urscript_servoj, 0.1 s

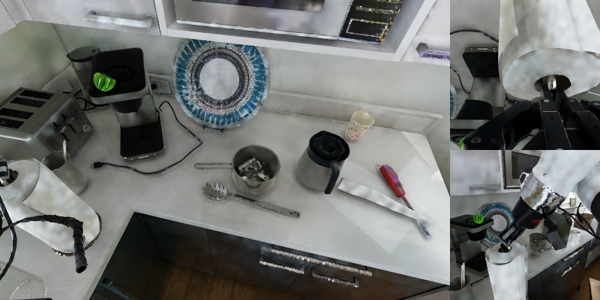R joints 15 -16 21 -110 -20 123 43, 513 308 378, 57 -3 -82, 2 100 -2, 9. Camera 132 -73 798, 62 -15 -77, -23 -97 0
servoj([0.2551, -0.2708, 0.3701, -1.9247, -0.3463, 2.1526, 0.7570])
rq_move(228)

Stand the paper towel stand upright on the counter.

servoj([0.2758, -0.1749, 0.3935, -1.8363, -0.3433, 2.2005, 0.7030])
rq_move(255)
